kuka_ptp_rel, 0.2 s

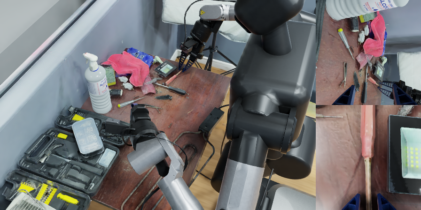R joints -21 -61 22 -68 79 -63 -5, 382 -346 14, 23 53 -82, 96 -26 10, 18. L joints 1 55 0 -131 -103 -44 -143, 390 136 234, 59 -68 -43, 12 -45 88, 41. Camera 22 746 1131, 26 -58 -77, -91 -41 0

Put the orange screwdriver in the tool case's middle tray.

R: PTP_REL {A1 0.07, A2 -0.18, A3 0.11, A4 -0.61, A5 0.33, A6 0.21, A7 0.86}
R: GRIP(0.0)
L: GRIP(40.2)
